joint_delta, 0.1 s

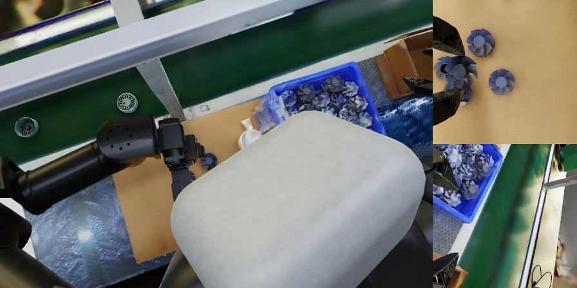R joints 19 -22 -65 -108 5 27 96, 267 -548 198, 69 41 -59, 49 -87 -2, 92. L joints -63 47 -93 -123 -34 -19 -80, 249 91 63, -5 -1 -100, 18 98 -2, 50. Camera 144 38 847, 14 -5 -99, -34 -94 0

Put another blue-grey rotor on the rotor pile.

L530459509480457540461496
